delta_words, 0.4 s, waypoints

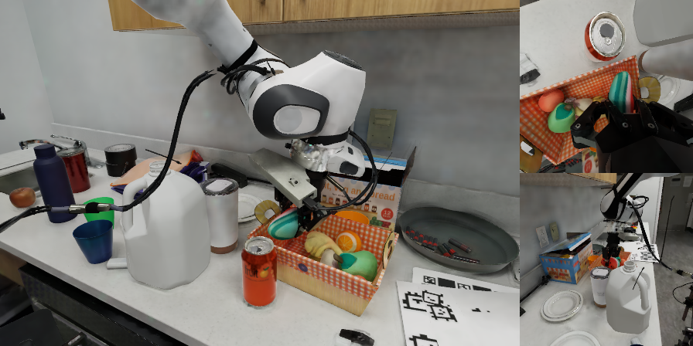R 62 343 553, -18 96 23, -58 -29 76, 44. Camera 448, 0 38 93, 100 1 0

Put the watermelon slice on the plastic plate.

R left 30 up 114 away 91 tipaway 13 ccw 10 tipright 21 close 40
